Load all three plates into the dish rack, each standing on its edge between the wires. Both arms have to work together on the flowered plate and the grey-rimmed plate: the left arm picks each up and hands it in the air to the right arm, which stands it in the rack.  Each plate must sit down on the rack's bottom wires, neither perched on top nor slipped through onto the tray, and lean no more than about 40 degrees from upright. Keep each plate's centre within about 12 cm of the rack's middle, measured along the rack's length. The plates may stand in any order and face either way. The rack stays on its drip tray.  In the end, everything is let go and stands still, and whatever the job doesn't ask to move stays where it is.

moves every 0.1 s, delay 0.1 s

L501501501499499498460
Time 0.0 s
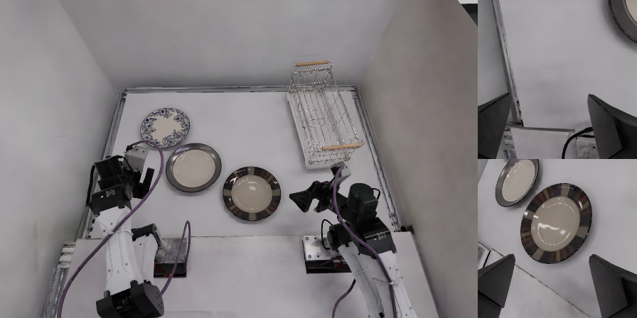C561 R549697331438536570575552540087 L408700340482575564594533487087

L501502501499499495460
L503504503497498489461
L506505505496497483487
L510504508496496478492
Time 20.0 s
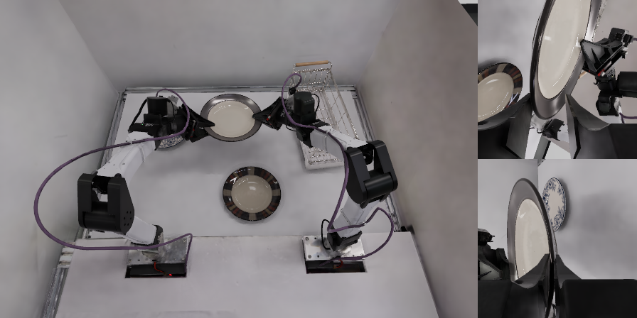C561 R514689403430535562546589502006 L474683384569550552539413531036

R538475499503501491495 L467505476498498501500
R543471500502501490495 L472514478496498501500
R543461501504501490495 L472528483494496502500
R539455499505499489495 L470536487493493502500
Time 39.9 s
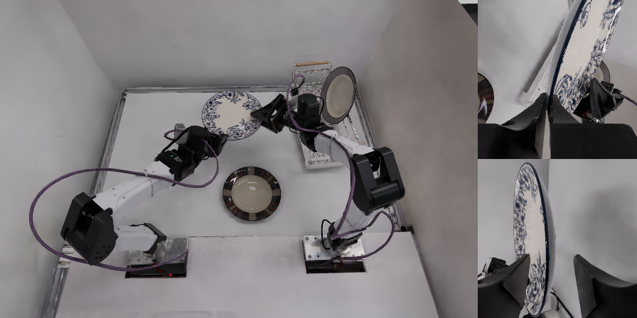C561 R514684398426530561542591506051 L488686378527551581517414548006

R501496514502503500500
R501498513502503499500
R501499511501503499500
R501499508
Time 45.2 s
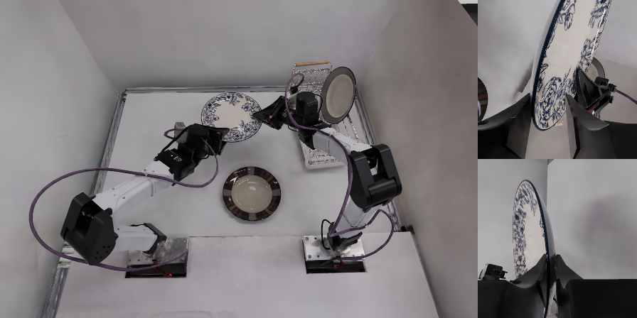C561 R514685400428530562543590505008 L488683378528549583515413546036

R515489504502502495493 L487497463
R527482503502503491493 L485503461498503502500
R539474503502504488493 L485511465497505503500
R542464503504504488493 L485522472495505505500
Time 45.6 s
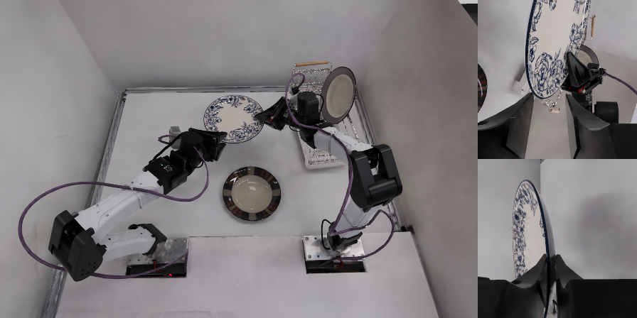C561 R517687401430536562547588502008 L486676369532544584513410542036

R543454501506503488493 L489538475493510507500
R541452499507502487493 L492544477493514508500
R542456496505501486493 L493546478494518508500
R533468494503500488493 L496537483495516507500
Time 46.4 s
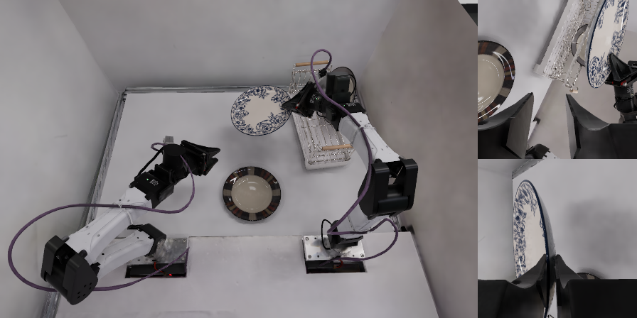C561 R541674404444549567567574502008 L480686360545548575523412542036

R535466493505502487493 L502528480499520503500
R536470491504502485493 L502528479499521502500
R541469490503502483493 L500532477499523502500
R535472492503502486493 L499528481499519502500
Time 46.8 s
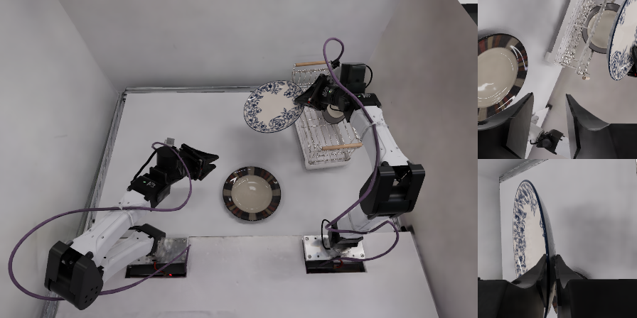C561 R551667404451553569575566503008 L479692356555548568529413539036

R537474492503503485493 L502527478499521502500
R537478491502503484493 L502529476499523502500
R542477491502503482493 L499534475498524502500
R547475493503503480493 L497538473498525502500
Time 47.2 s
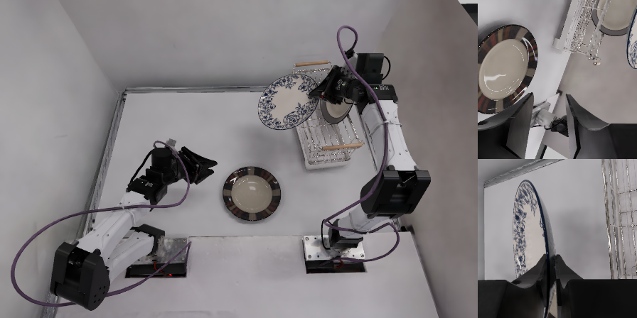C561 R561659404459555573583555504008 L478696353564548560534412534036

R549477495503504478493 L498537471498527501500
R545485495501503479493 L499533470499527500500
R545490496500503478493 L498532468499528500500
R547491496499503477493 L497533466499529499500
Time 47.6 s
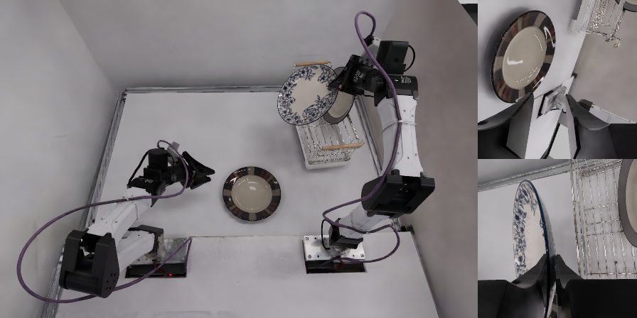C561 R574649404472555579592540505008 L476705350573550547541413528036

R541492497499503480493 L498530467499526499500
R541489503501503477493 L498536466497526499500
R540488508501502475493 L499538465497526498500
R540488517501501471493 L502545469497522497500
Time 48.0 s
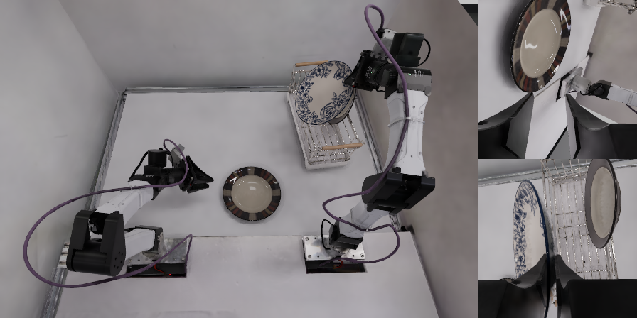C561 R585646405483557581597522505008 L474713345580551533547414518036

R541488523501501469493 L505546473497517497500
R538497526500502471493 L507536478499512496500
R533506526499502473493 L506526484501508496500
R524520524499502478493 L506513487501507496500
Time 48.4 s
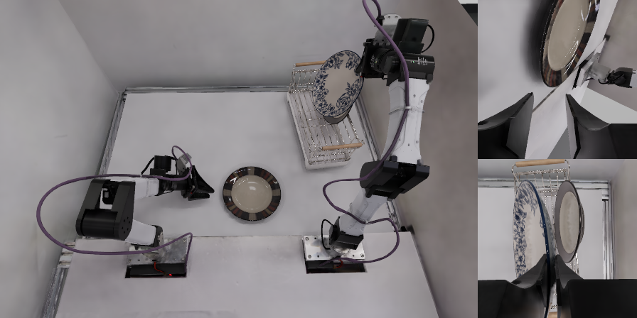C561 R594642413496556583600499506008 L474726341582553521550415516036

R517527525500502482493 L505506487500506496500
R511523524502501486493 L504503485498505496500
R506523526503501489493 L503504483497505496500
R505519528505501490493 L503504481496505496500
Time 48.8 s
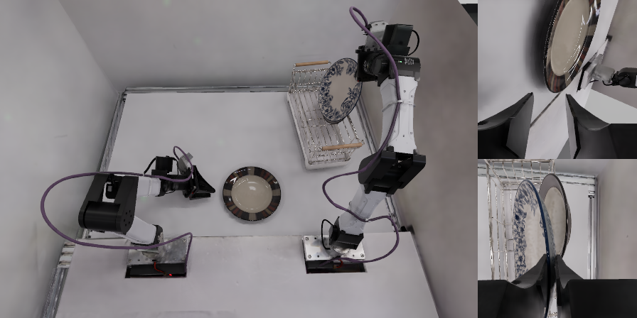C561 R597653419502560580599488507008 L475727343583551523550414511036

R506521529506501491493 L503505480494505496500
R506523528504501491493 L502504482494505497500
R507522525503502492493 L502502488496503498500
R507518522503502492493 L501501492498502499500
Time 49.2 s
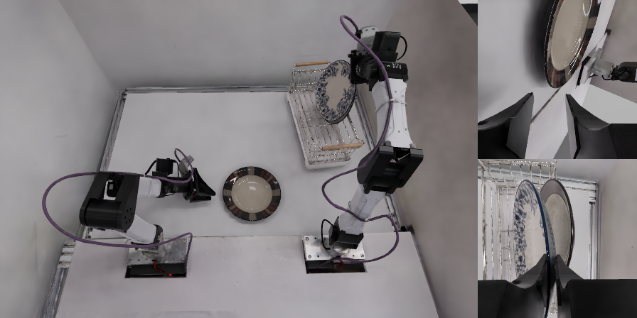C561 R596661425503559581599485508008 L476728340585549519548413511036

R506514519504502492493 L500501495
R506511515503502493493 L500500498
R506507513503502493493
R506506512503502493493
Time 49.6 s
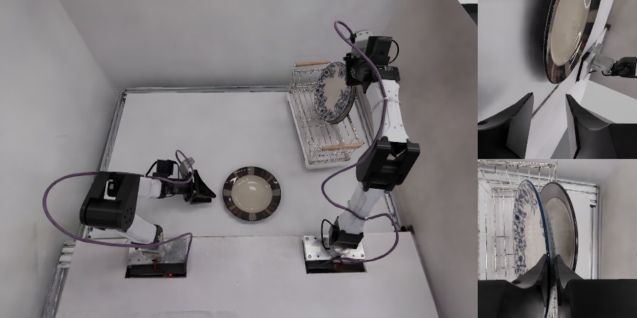C561 R596666429503558582598483508008 L476728338586549517547413512036

R506508511502502493493
R506509510501502493493
R506510510501502493493
R507509508501502494493
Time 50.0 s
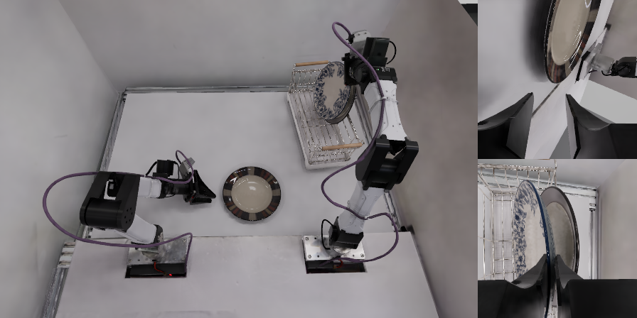C561 R596667431504557582598482508008 L476728338586549517547413512036

R506506506501502494493
R506503505501502494493
R506501505501502494493
R506501505501502494493
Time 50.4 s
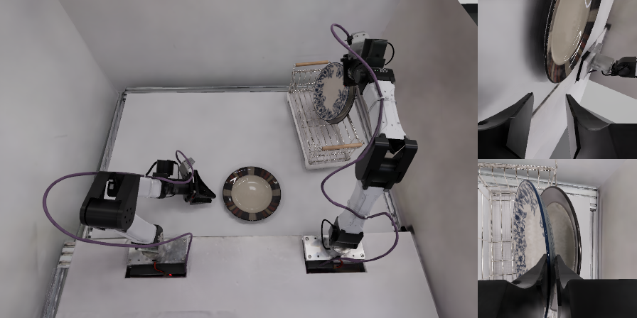C561 R596669432504557582598482508008 L476728338586549517547413512036

R506502504501502494493
R506501504501502495493
R505501502501502496493
R503500501
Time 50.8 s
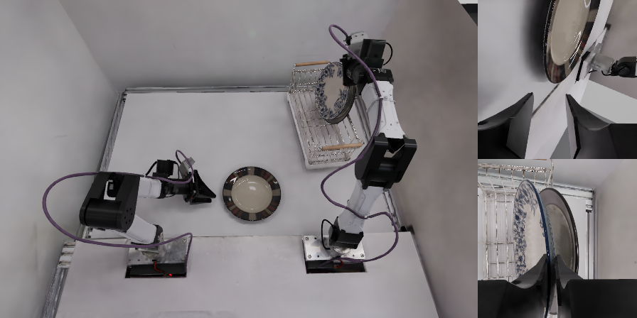C561 R597669433507556583597478507008 L476728338586549517547413512036

hold
hold
hold
hold
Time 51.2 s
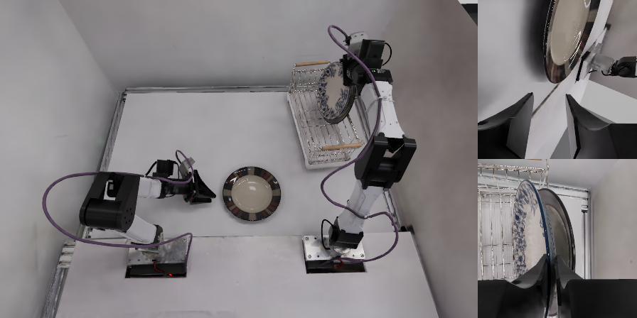C561 R598669433509555583597476505008 L476728338586549517547413512036

hold
R501501499 L504504502
R502503499 L508507503
R503505499 L517514505
R505505499 L523521506
R506503500 L526522507
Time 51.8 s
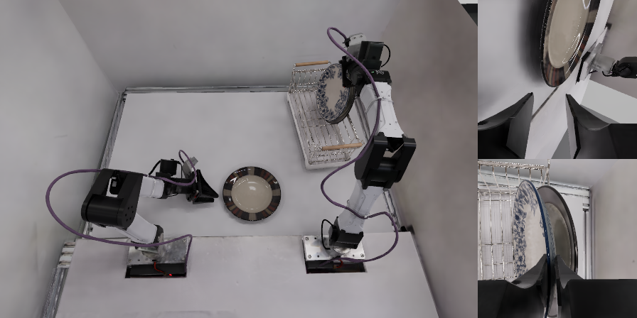C561 R598672433509556582597476506008 L479730338586549515548413511036

R506500500 L525518509501497500500
R504496501 L518510512502496499500
R504497500 L515506512503496499500
R505498499 L514504511502496499500
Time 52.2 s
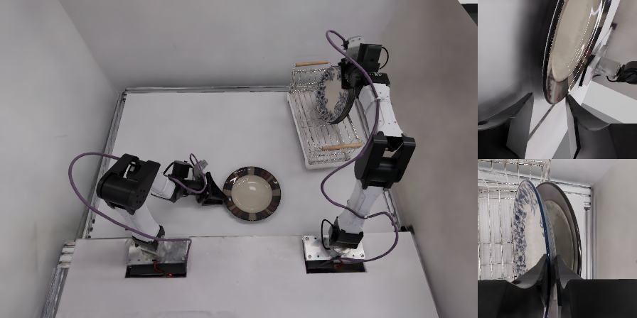C561 R598674433509556582597476506008 L487735338586550513548413512036

R504499499 L514503510502497500500
R504498498 L512503509
R504498498 L510502511502497500500
R504498499 L510502512503498500500
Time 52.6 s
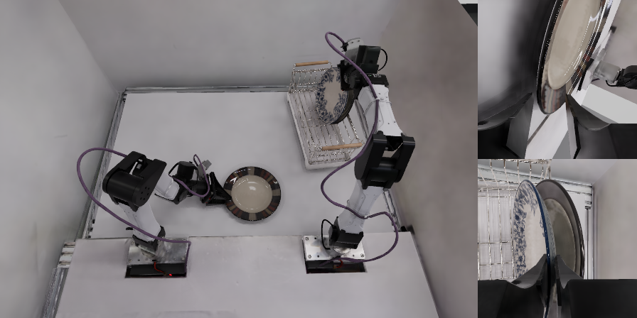C561 R598676433509557582597476506008 L490736339585550514549414513036

R504498499 L509502510502498500500
R504497498 L507502509
R504497499 L504502508
R504496497 L502502508
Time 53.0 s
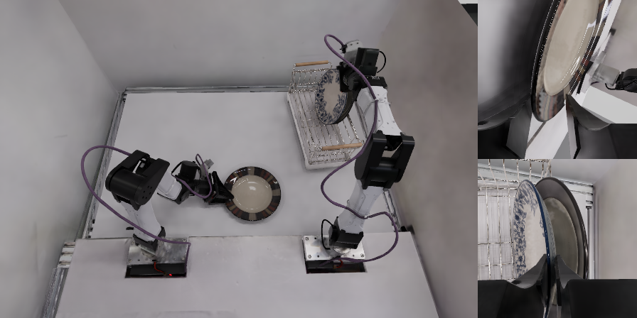C561 R598678434509556582597476506008 L492736340585550515549414513036

R504496496 L502501508
R504497494 L502501507
R503497494 L502501507
R503497493 L501501506
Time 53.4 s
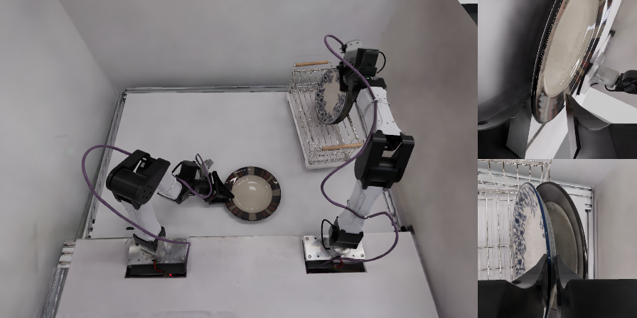C561 R598678435509555583597476506008 L492736340585550516549414513036

R504497493 L501501504
R504497493 L500500502
R503497493
R501497494
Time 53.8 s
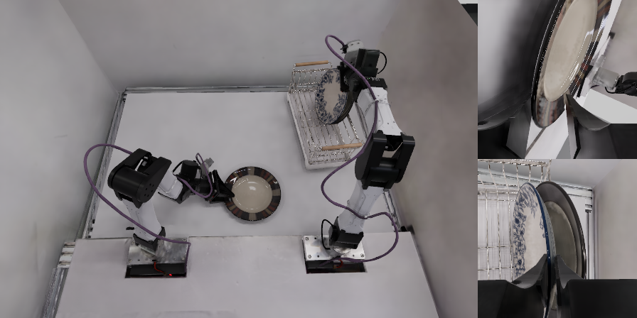C561 R598678434508555583597476506008 L493737342585550517548413512036

R500497495
R500497496
R499497497
R500497498
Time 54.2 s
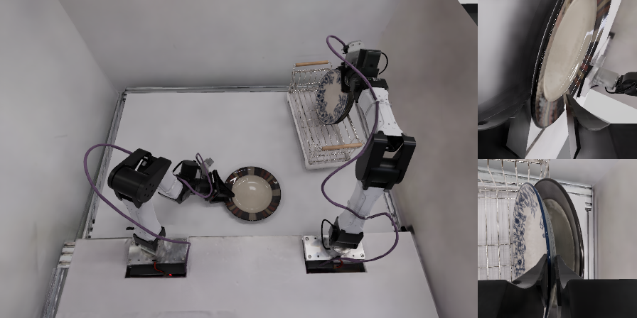C561 R599678433508555583597477506008 L493737342585550517548413512036

R500497499
R500498500
R500498501
R500498501
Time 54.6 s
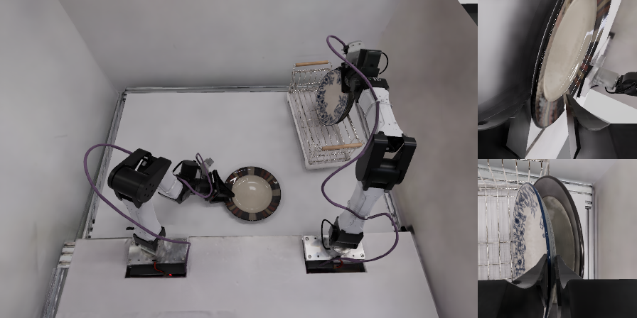C561 R599678433508556583597477506008 L493737342585550517548413512036

R500498501
R500498501
R500498501
R500498501
R500498501
R500498501
R500498501
R500498501
R500498501500500500521 L500500500500500500464
R500498501500500500521 L500500500500500500464
R500498501500500500519 L500500500500500499477
R501506500 L500500500500500499494
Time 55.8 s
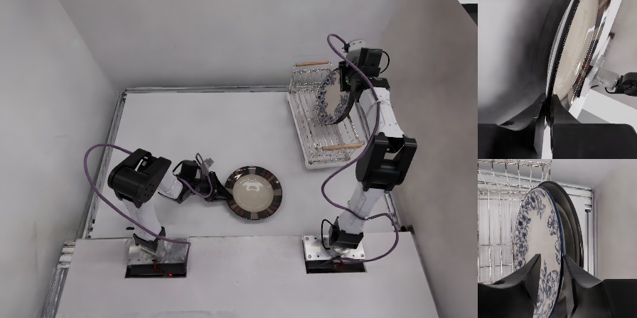C561 R598674433508553584597477506027 L493737342585550517548413513007

R501515500496500500500 L500500500500500500494
R501519500495500501500 L501500499501501500494
R501518500495500501500
R500514499495500501500 L500495500
R499511499495500501500 L499491501
R497501497495500501500 L499478503
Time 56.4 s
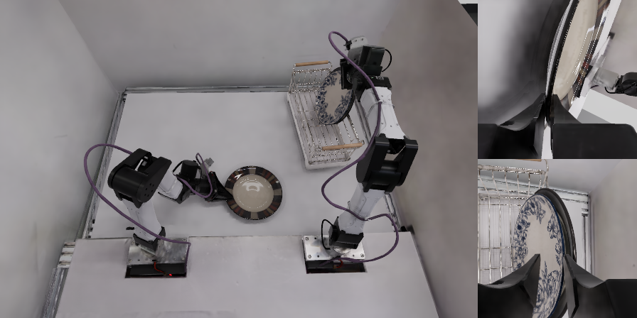C561 R599672433508552585597476506028 L493737342585550517548413513007

R495492496495500501500 L499465504
R492483494496500501500 L498453507501500499494
R489481493496500501500 L499444512
R483490490494500501500 L498441521503499495494
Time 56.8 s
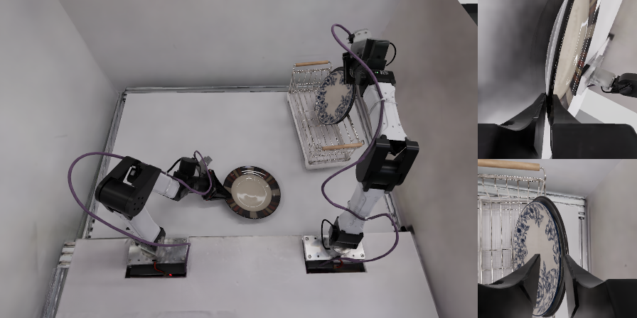C561 R598664433508550586597476505028 L491731342583554517551416517007

R477498488492500501500 L498439528505498493494
R474506489492500502500 L499445526506498492494
R471511487492500505500 L499446528507497491494
R470513486492501507500 L498446531508496491494
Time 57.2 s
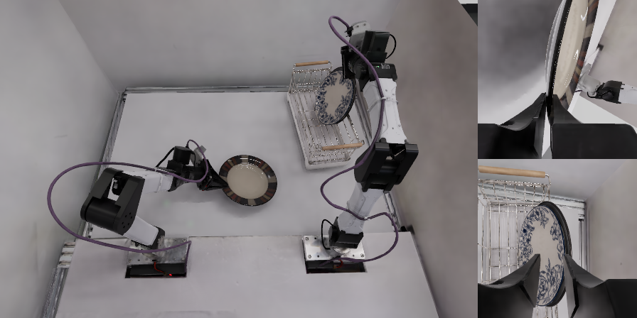C561 R593659431507551586597475507028 L488721349580555522551417522007

R469511484493501509500 L497442536509494490494
R468510482494501512500 L497437541510493489494
R468509480494500515500 L497434544511492489494
R469510477494500517500 L497433543512493489494
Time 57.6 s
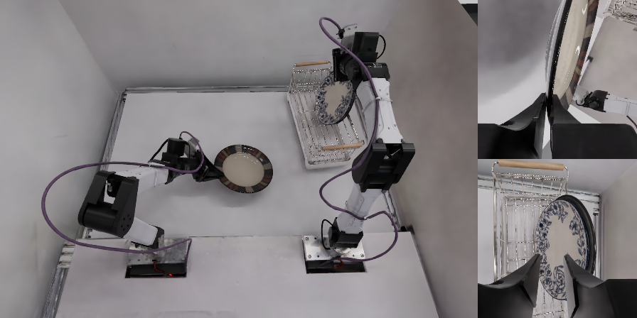C561 R586661429504555583598481508028 L484715357578555530548417527007

R468513476493499520500 L497433542512493489494
R465516476492497521500 L496433541512493489494
R463518477492497522500 L496432542512493489494
R460519476491496523500 L496431542512492490494
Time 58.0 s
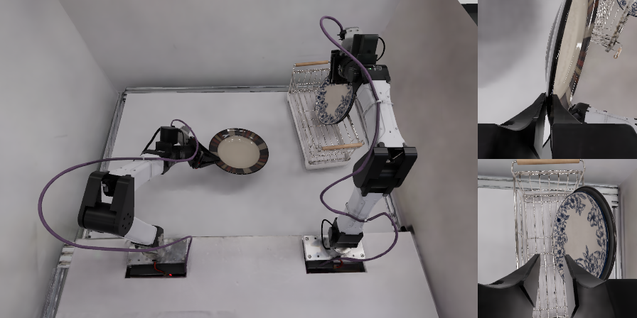C561 R581661425497557582600495507028 L481706369576552539543415531007

R458519474491496525500 L495431543513492490494
R461514477493496522500 L497439537512494491494
R459514476493496524500 L498446531511496491494
R456512476494495526500 L500452526511497492494
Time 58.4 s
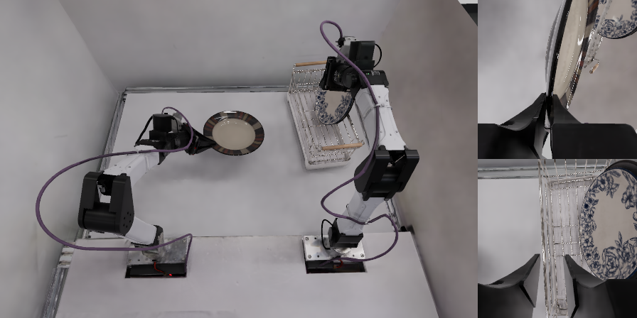C561 R573666420485560578599514508028 L477696379572549549536413533007

R452513475494495529500 L503457519511499493494
R450512475494495531500 L505458514512501494494
R449510476494495532500 L506458512513502494494
R449508476494495532500 L506458512513502494494
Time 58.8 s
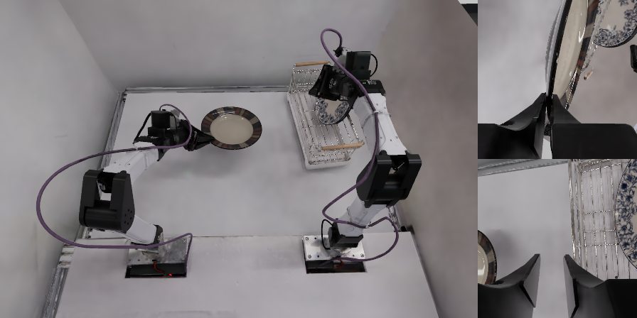C561 R564670414470560575593537508028 L476695382571549551534413536007

R449508476494494532500 L506458512514503494494
R449507475494494532500 L506458512514503494494
R449507475495494532500 L506461511514503494494
R450505475495494532500 L506469506512503495494
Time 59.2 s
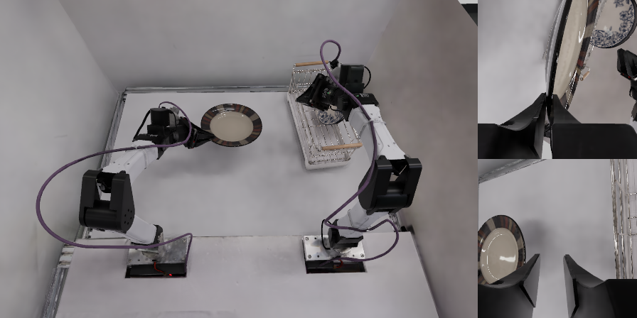C561 R552674408454553571580560507028 L476692384571548552533412535007

R452503476495494531500 L505478502509503496494
R457501478496495529500 L504484499507503497494
R463499481497495525500 L502487499505502498494
R468498483497495521500 L501489499504501499494
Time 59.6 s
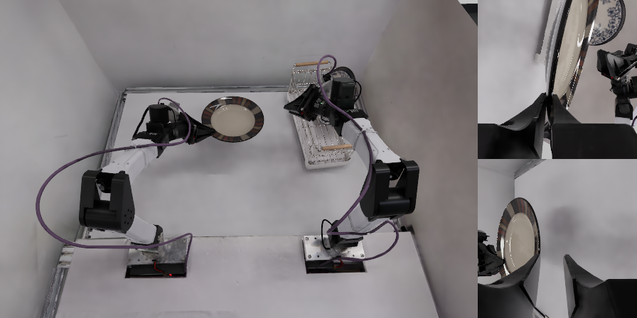C561 R542678402440543567562579504028 L477688385573542554531409529007

R473496485498495518500 L500493499503500499494
R476497485498496515500 L499497500
R479500484497496513500
R481501484497496511500 L499505501
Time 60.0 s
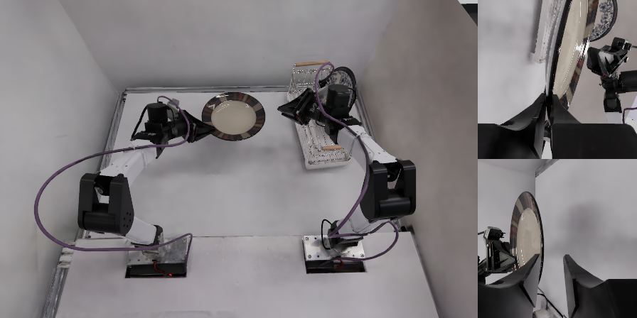C561 R536678400434535566550587504028 L478684385575538554530408524007

R484501486497496509500 L499506500
R485502486497496509500 L499506500
R485504485497495509500 L499506500
R485506484496495508500 L499506500
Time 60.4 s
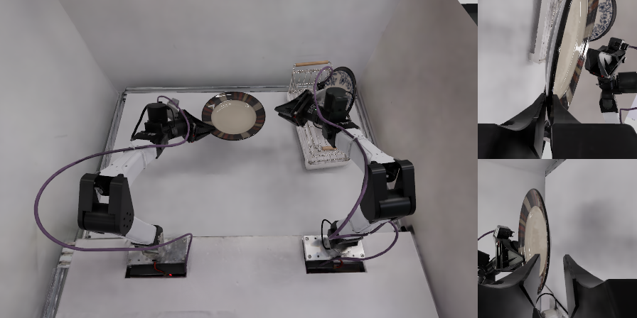C561 R533677400431530566543590504028 L478684385575538555530408524007

R487505485496495506500 L499506500
R489504487497496505500 L499506500
R490505487497496503500 L499505500
R491507487497496503500 L499505500
